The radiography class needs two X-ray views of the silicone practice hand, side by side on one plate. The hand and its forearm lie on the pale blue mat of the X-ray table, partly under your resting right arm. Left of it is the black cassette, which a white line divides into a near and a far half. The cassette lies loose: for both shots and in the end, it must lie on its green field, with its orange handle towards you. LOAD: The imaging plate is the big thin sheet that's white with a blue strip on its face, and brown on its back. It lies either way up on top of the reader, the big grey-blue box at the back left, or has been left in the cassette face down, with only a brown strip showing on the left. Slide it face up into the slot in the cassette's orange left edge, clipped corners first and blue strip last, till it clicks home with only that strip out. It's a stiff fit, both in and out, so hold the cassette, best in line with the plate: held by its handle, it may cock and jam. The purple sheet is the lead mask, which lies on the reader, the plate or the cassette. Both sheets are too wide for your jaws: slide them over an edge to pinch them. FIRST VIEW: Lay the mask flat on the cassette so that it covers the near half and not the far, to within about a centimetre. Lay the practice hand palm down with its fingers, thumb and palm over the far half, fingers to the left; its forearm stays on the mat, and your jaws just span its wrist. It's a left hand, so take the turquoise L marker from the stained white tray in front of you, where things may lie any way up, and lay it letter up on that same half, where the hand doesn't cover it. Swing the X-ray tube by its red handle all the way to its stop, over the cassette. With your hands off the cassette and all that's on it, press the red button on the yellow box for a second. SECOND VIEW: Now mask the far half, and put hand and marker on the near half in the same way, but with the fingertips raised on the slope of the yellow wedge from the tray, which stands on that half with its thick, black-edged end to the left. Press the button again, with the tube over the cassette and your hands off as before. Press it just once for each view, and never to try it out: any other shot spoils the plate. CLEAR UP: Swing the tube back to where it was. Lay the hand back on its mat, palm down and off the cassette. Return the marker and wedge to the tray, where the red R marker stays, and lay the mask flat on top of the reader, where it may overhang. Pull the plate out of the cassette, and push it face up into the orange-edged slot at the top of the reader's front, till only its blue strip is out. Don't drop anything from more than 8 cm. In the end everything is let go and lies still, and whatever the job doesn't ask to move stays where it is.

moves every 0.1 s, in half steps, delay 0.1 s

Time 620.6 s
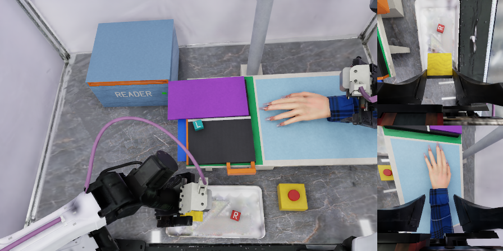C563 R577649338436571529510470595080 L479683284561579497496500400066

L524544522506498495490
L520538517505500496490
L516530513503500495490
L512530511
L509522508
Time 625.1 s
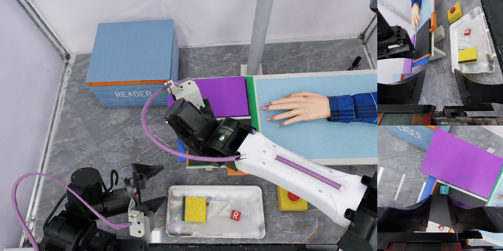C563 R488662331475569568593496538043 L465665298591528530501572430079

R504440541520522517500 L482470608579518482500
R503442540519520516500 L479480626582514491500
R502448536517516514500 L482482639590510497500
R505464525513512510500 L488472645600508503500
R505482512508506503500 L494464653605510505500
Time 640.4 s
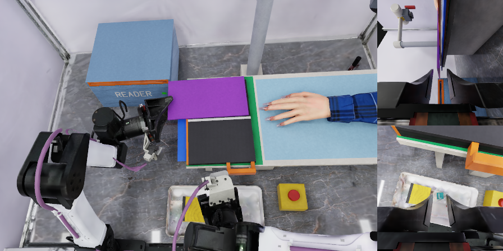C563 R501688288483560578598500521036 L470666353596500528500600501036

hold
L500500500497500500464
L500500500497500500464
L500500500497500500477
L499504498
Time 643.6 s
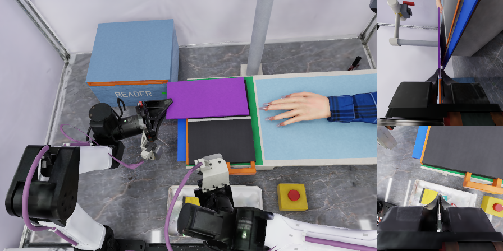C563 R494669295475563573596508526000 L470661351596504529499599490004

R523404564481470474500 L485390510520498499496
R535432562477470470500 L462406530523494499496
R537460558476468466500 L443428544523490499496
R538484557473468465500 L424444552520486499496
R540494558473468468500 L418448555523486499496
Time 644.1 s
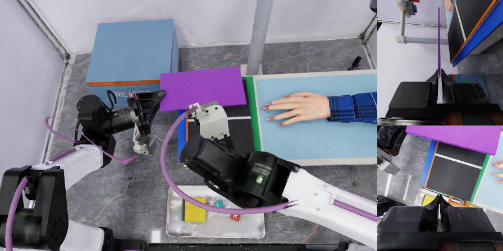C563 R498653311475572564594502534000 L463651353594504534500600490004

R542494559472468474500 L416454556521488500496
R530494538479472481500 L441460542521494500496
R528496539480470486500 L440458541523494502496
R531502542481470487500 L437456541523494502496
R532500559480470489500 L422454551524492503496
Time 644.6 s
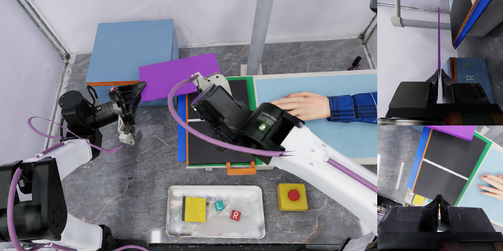C563 R505652322476582552590498544000 L451652360590504543501599490004

R529500549484476490500 L436454545524494503496
R527510540482474492500 L436456542522494505496
R525518532481472493500 L436458542522494505496
R527520540478470493500 L421458549522490505496
R523516536482476494500 L433460542521492506496
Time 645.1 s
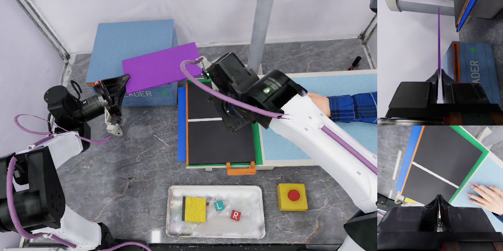C563 R511655334476588541586499551000 L437652368586503551502600491004

R518518518479482491500 L433462542521492506496
R511518498477484488500 L433458542521492506496
R508518493475488487500 L418460552522490507496
R506516492480490489500 L430464541521492506496
R508518491480492489500 L430464541519492507496
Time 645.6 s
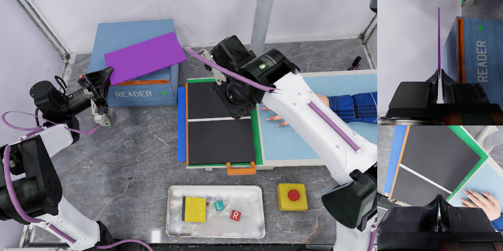C563 R514660338481593530583499555000 L424652376581503559503600491004

R505514493481494490500 L430462541519492507496
R500510503482494492500 L418458549521490509496
R500510500486496493500 L429460540521490509496
R506508492488496495500 L429466540518490508496
R510502487489496496500 L427466541518488508496
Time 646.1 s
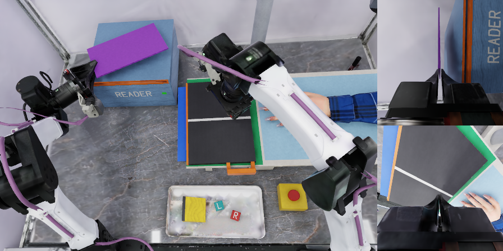C563 R513663339486596523583499556000 L413653382576503565503600492004

R508494491493496498500 L423464548518488508496
R506494495494496500500 L425474541521488509496
R505496496496496501500 L436486533522490510496
R505500496496496501500 L459498522522494510496
R503500497 L473500518523496512496
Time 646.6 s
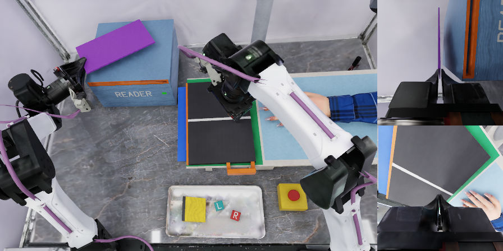C563 R514662338486597521583500556000 L403657387572503569504599491004

L479494513523498512496
L482490510523498512496
L482490507523500512496
L482488507522498510496
L484494506518498508496
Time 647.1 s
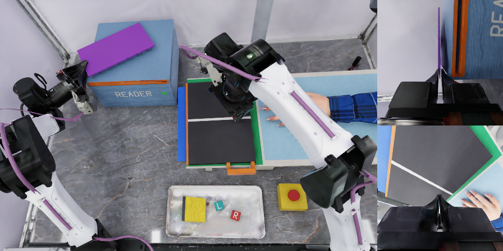C563 R514663338486597520582501557000 L403660388573502569502600495004

L484498506514498507496
L484504506510498505496
L484510506510498505496
L484516506508498503496
L484522506508496503496
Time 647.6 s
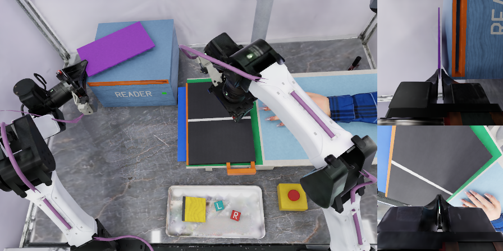C563 R514663338486597520582501557000 L403659388573501568500600498004

L482526507504496502496
L482528507
L482528507
L481530508
L481530508
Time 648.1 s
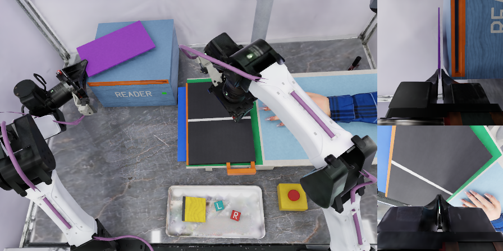C563 R514663338486597520582501557000 L403659388574500568499600501004

L482530507
L481530508499494498496
L481530508499494498496
L481530508499494498496
L481530508496494498496
L481530508496494498496
L475520508495494497496
L471510509493494495496
L468498509495494497496
L462484508495494497496
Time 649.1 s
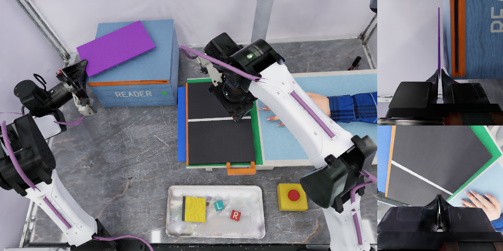C563 R514663338486597520582501557000 L403659388574500567499600502004

L462482508497494500496
L464480507500492500496
L468482506505492503496
L481474506514496507496
L488476505515500508496
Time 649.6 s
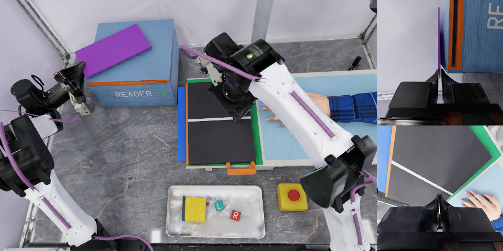C563 R514663338485597520582501557000 L400662388572502569503600494004

L490482506515500508496
L490488506515500508496
L491492505515500508496
L491492505514498507496
L491496505511498506496
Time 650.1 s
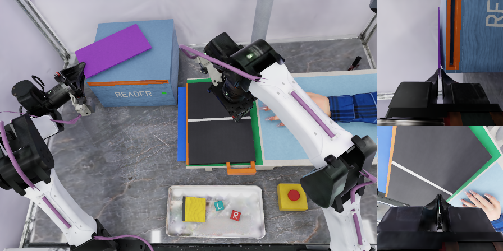C563 R514663338485597520582501557000 L400662389572501569501600497004

L493500504508498503496
L493502504508498503496
L493502504507498502496
L491500502
L491498502
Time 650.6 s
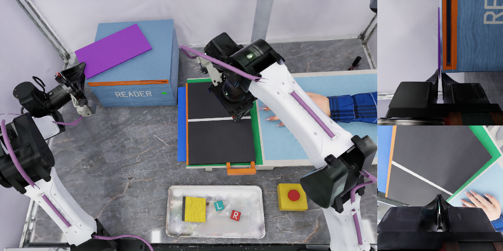C563 R514663338485597520582501557000 L400663389572501569500600499004

L491498502
L493498501
L491498502
L493498501
L493496501
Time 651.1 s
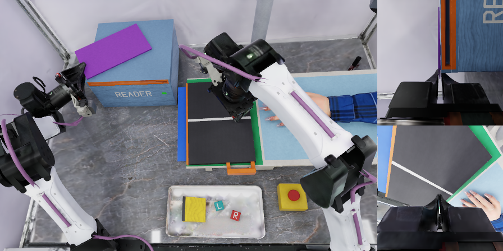C563 R514663338485597520582501557000 L400663389572500569500600500004

L494496502
L493496501
L493496501
L494496502
L494496502
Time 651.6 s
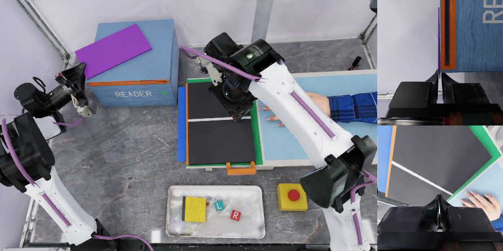C563 R514663338485597520582501557000 L400663389572500569500600500004

L494496502
L496496501
L496496501
L497496500
hold
L503496500
L504496499
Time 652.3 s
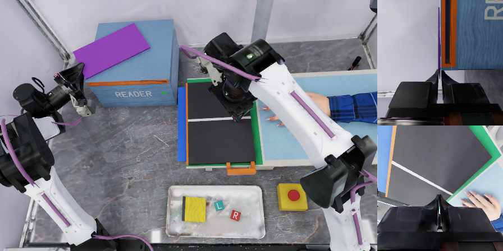C563 R514663338485597520582501557000 L398663389571500570500600500004

L503496500
L503496500
L503496500
L503496500
L503496500
R510500499497502497500 L503498500501502502532
R519502497496504495500 L503498500501502502532
R527502498493506495500 L503496500501502502528
R537504497492508494500 L503494500
R541504496489508494500 L483494477
R541504496489508494500 L462494456501502502500
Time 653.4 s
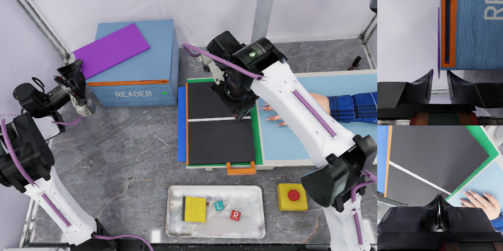C563 R517662339486597520583501555000 L398663389571500570501600499035

R530504492492506494500 L465494456
R522504492493504495500 L482482436494500490500
R513502491495502497500 L511464424486500478500
R512502490495500497500 L528456431487502479500
R512502490495500497500 L528432428486500475500
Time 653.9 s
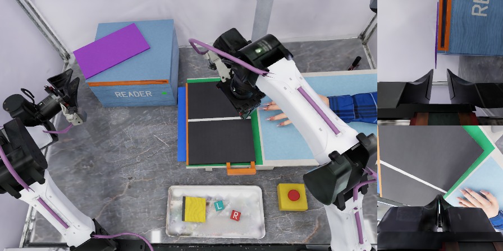C563 R519662340487597519585501553000 L392665380568500573509599492035

R512502490495502497500 L527426424484496469500
R512502490495502497500 L526450435482496470500
R511502491 L529460438478496466500
R508502493 L533468440476498463500
R505502496 L543490437467498455500
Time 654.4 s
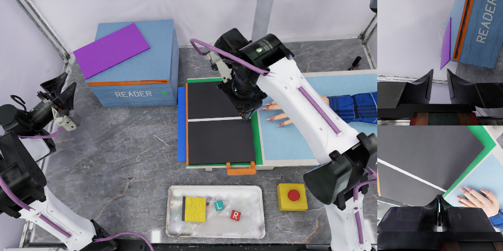C563 R520663339489598517585501553000 L395656369567497575525595482035

L549494437465500453500
L554504449465502453500
L559516455464504452500
L564524461463506450500
L568522463463506450500
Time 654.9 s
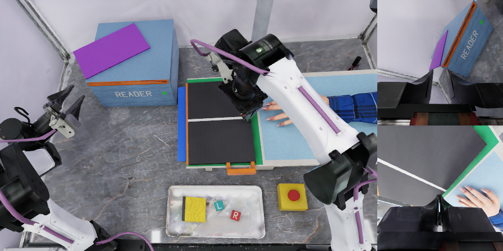C563 R521663338489598516585501553000 L403661360566496575551576460035

L572514467464508452500
L570508468464508455500
L567504471464508455500
L566504472464506455500
L564504474461506454500
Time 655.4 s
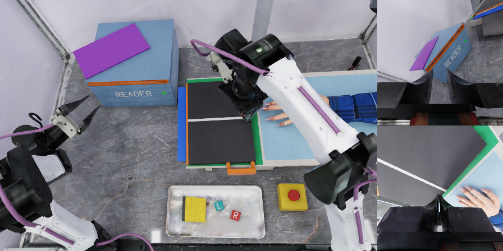C563 R521663338489598516585501553000 L413665356568495573565550443035

L563502475461504454500
L560496475461504454500
L559496476458502451500
L559498476455502451500
L557498475454502450500
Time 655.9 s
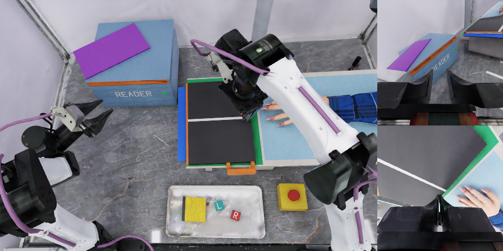C563 R521663338489598516585501553000 L421665353569494572572522434035

L557496475455502451500
L554494474455500451500
L556494476455500451500
L556494476454500450500
L556496476454500450500
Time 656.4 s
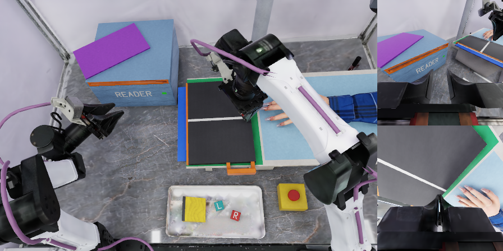C563 R521663338489598516585501553000 L430665351568494573572487432035

L554498474453500451500
L556500473454500453500
L556500473455500454500
L559502473457502453500
L557504475455502454500
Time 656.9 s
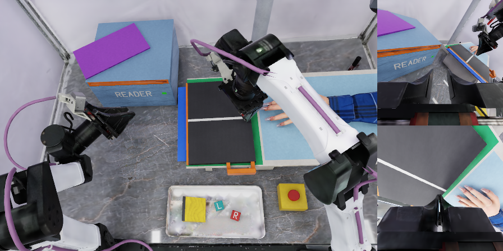C563 R521663338489598516585501553000 L439666348567496574563452440035

L556506473455502454500
L556506473455502454500
L557508472455502454500
L559508473457504456500
L557510475457504456500
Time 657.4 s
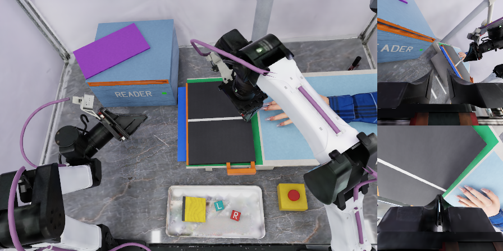C563 R521663338489598516585501553000 L449668344569499573546423456035

L554512477458504454500
L551512477458504454500
L550504478461504457500
L537494482474502467500
L534488484478502469500
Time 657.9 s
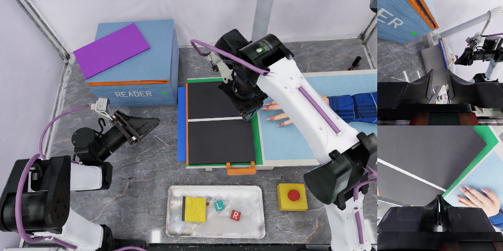C563 R521663338489598516585501553000 L459672341571502571525406478035

L529492485480502470500
L531496484478504471500
L527494482486504478500
L524490482489504481500
L523488483489502481500
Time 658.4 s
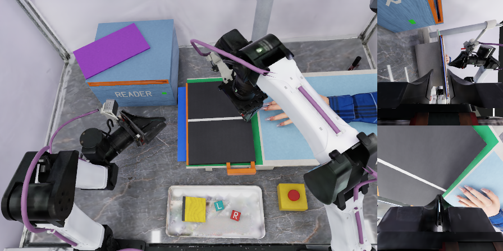C563 R521663338489598516585501553000 L463673341571502570511401491035

L527490482487504479500
L527494482486504478500
L523496483490504482500
L515492484494502487500
L511486485501502492500
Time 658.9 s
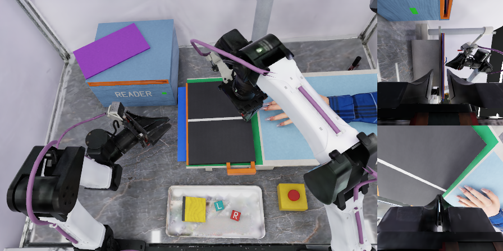C563 R521663339489598516585501553000 L466673341572503569502400502035

L508486485505500493500
L510486484506502495500
L510486484507502496500
L508490485506502498500
L503492492
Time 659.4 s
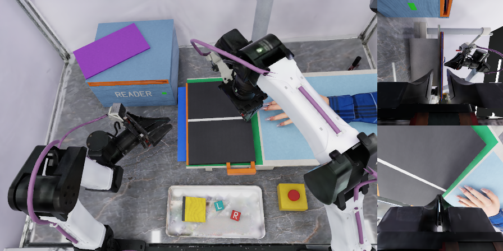C563 R521663339489598516585501553000 L467672339573501569500400501035

L500494497
hold
hold
hold
hold
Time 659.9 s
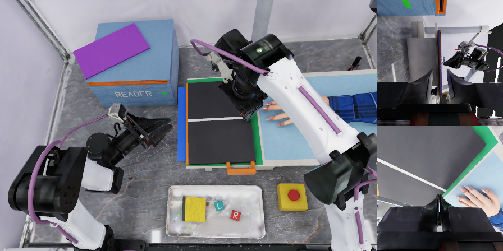C563 R521663339489598516585501553000 L467671339572499569499400499035

hold
L514504498
L526504499498496501500
L528504499
L524504498
L516502500498496501500
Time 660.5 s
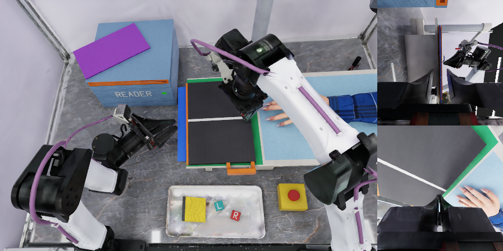C563 R521663339489598516585501553000 L472672337573499568499400499035

L511500498
L513498497
L515498495500500500500
L516496494
L512494495
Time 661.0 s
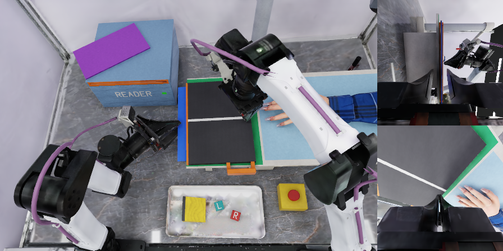C563 R521663339489598516585501553000 L475672337573500569499400500035

L506496498
L502494499
L498494501
L498492501
L500492500
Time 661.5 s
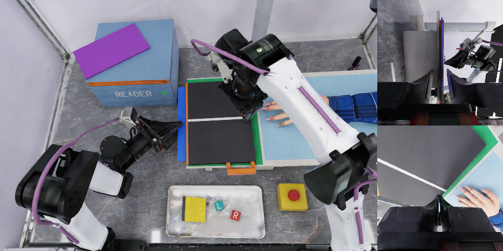C563 R521663339489598516585501553000 L475672336572500569499400501035

L500492500
L500494500
L500496500
hold
hold
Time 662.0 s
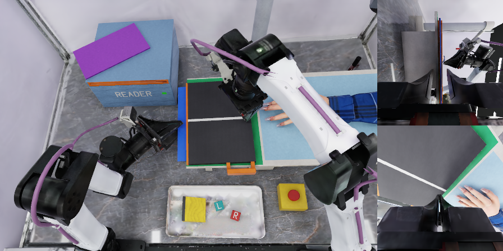C563 R521663339489598516585501553000 L475672336572499569499400500035

hold
R498506501 L500500500500502500464
R497512503 L500500500500502500464
R497516503 L500500500500502500476
R497516503
R498514504
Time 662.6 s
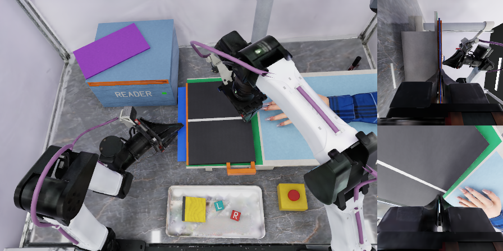C563 R521665338490598515585501553000 L475671336572499569499400500003

R498510504
R498510504
R497510503
R498508501
R500506500
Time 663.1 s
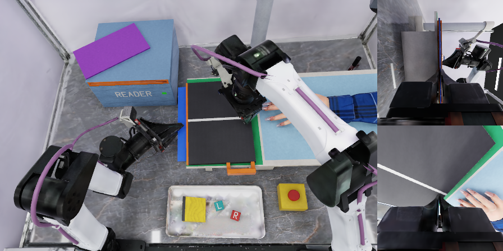C563 R521667338489598516585501553000 L475671336572499569499400500004

R507518499496500495500
R512532495491500489500
R518548493484500485500
R525564489480500480500
R531580487476502476500
R535596486471502472500
R535594486471502472500
R535594486471502472500
R535594486471502472500
R535594486471502472500
R534594487471502472500 L483502499
R534594487471502472500 L466504500
R534592487472502474500 L453504501498498501497
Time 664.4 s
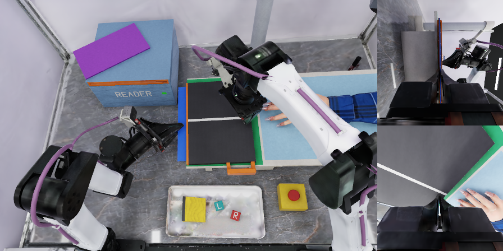C563 R521667338489598516585501553000 L475671336573499568499400500003

R534594487472502474500 L447502503
R534594487472502474500 L451502505498492501497
R535594486471502472500 L460502505500490500497
R534594484471502472500 L463502506500488500497
R534594484471502472500 L461502507498488501497
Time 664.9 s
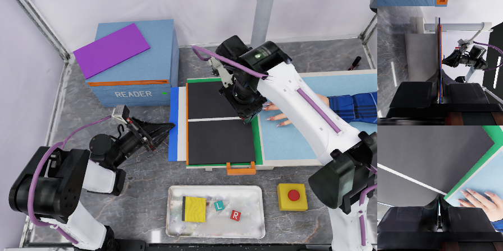C563 R521667338489598516585501553000 L469671337574499567499400500004

R535592486472502474500 L464502507500488500497
R534594487472502474500 L474502504500490500497
R532594485472502474500 L486502499500492500497
R534594484471502472500 L493502495500496500497
R534594484471502472500 L493502495
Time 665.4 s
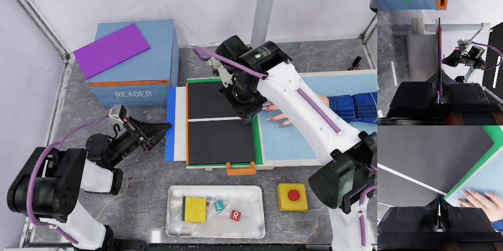C563 R521667338489598516585501553000 L467671337574499567499400500004

R534594484471502472500 L493502495
R534594484471502472500 L493502495
R534594484472502474500 L493502495
R532594485472502474500 L493500495
R534594484471502472500 L493502495
R534594484471502472500 L493502495
R534594484471502472500 L495502497
R534594484471502472500 L496500498
R532594485472502474500
R532594485472502474500
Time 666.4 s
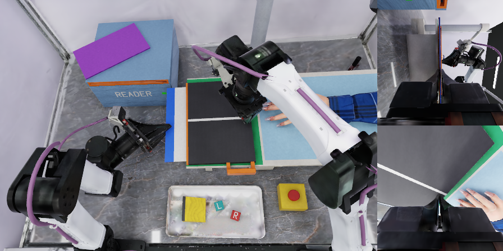C563 R521667338489598516585501553000 L467671336573499568499400500004

R532594485472502474500
R534594484471502472500
R534594484471502472500
R534594484471502472500
R534594484471502472500
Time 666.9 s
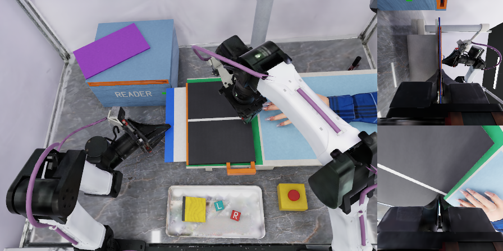C563 R521667338489598516585501553000 L467671336573499568499400500004

R532594485472502474500
R532594485472502474500 L501500502500500500523
R532594485472502474500 L503500500499500498523
R534594484471502472500 L501500502500500497520
R534594484471502472500 L501498504
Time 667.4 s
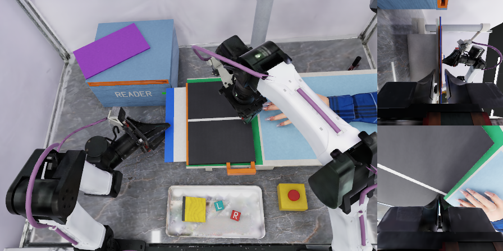C563 R521667338489598516585500553000 L467672336574500568499400500025

R534594484471502472500 L502498506
R532594485472502474500 L504498507502496499500
R532594485472502474500 L513500510
R534594484472502474500 L521498509
R534594484471502472500 L523498509
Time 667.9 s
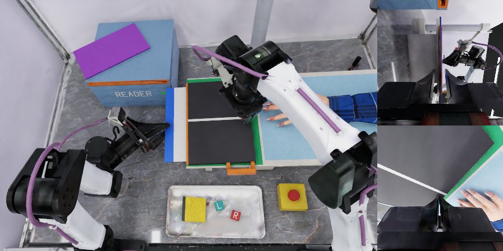C563 R521667338489598516585500553000 L467672336573499568499400500025

R534594484471502472500 L525498508
R534594484471502472500 L522498510
R532594485472502474500 L522498510500496500500
R532594485472502474500 L523496509
R532594485472502474500 L519496510
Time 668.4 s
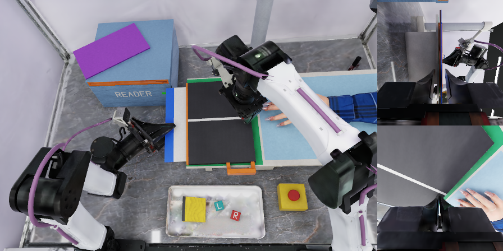C563 R521667338489598516585500553000 L471672335574500568499400501025

R534594484471502472500 L512494511
R534594484471502472500 L508492512
R534594484471500472500 L505490512
R532594485472502474500 L506490510
R532594485472502474500 L506490510
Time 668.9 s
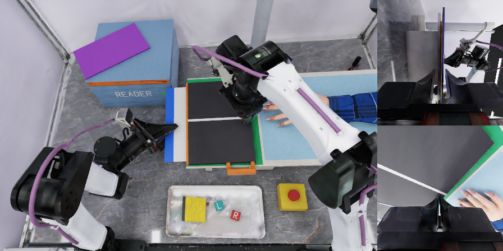C563 R521667338489598516585500553000 L472673335573501568499400502025

R532594485472502474500 L505490509
R534594484471502472500 L502490509
R534594484471502472500 L501492507
R534594484471502472500 L503494503
R532594485472502474500 L503496500
